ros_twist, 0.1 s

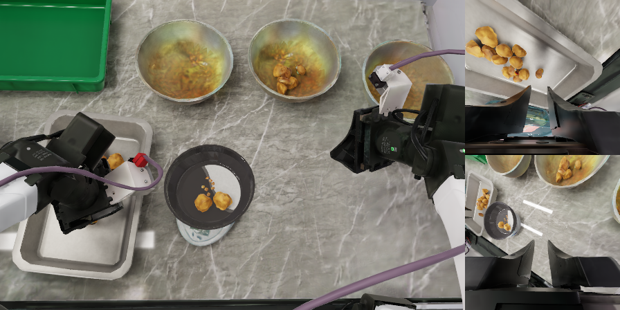R 293 -260 161, 54 48 -69, 38 -87 -31, 29. L 201 188 68, 6 -15 -99, -93 -37 0, 35. Camera 3 -10 848, 37 -8 -93, -2 -100 8

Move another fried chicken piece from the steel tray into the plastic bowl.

right_twist: {linear: {x: 0.000, y: 0.000, z: 0.000}, angular: {x: 0.00, y: 0.00, z: 0.00}}
right_gripper: {position: 0.030}
left_twist: {linear: {x: 0.011, y: -0.002, z: -0.078}, angular: {x: -0.03, y: -0.03, z: -0.21}}
left_gripper: {position: 0.035}
